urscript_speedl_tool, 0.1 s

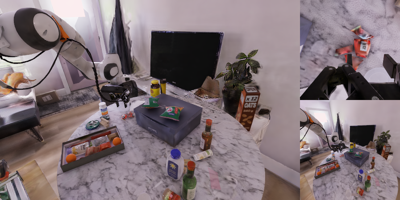R -219 488 851, 2 100 1, -96 2 28, 55. Camera 588, -3 47 88, 100 6 0

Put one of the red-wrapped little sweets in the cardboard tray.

speedl(in_tool([-0.001, -0.002, -0.009, -0.02, -0.02, 0.00]), a=5)
rq_move(96)
